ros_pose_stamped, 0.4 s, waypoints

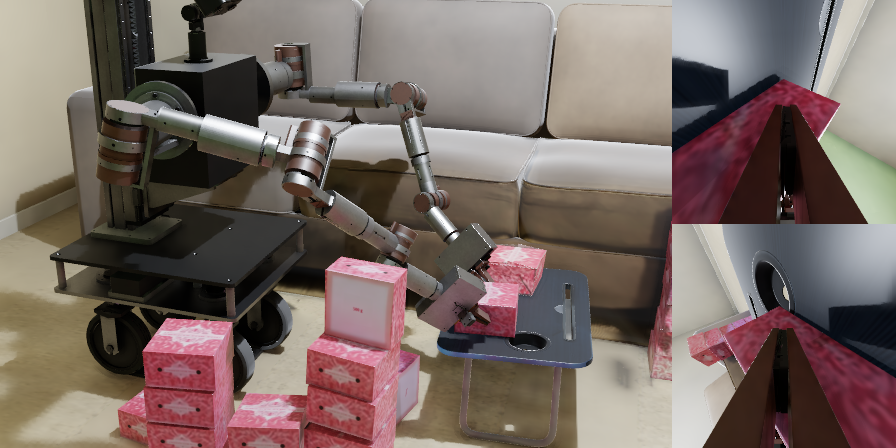R 699 -65 307, 68 47 -56, -62 -2 -78, 0. L 686 114 312, 73 -39 -56, 62 3 79, 0. Camera 944 -1739 1142, -32 88 -34, 94 34 0
right_pose: {position: {x: 0.6992, y: -0.0650, z: 0.3066}, orientation: {x: -0.701, y: 0.537, z: -0.144, w: 0.447}}
right_gripper: {position: 0.0000}
left_pose: {position: {x: 0.6855, y: 0.1141, z: 0.3122}, orientation: {x: 0.673, y: 0.572, z: 0.174, w: 0.435}}
left_gripper: {position: 0.0000}

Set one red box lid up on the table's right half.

right_pose: {position: {x: 0.6988, y: -0.0646, z: 0.3015}, orientation: {x: -0.702, y: 0.538, z: -0.143, w: 0.444}}
left_pose: {position: {x: 0.6851, y: 0.1132, z: 0.3082}, orientation: {x: 0.675, y: 0.573, z: 0.173, w: 0.432}}
